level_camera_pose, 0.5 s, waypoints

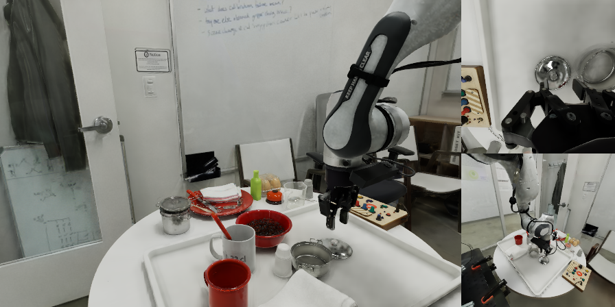R 272 366 638, 1 100 0, -85 1 -52, 46. Camera 456, -1 26 97, 100 3 0
R568591409501600500415501448046

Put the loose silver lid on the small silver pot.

R568605411499600500415499448046
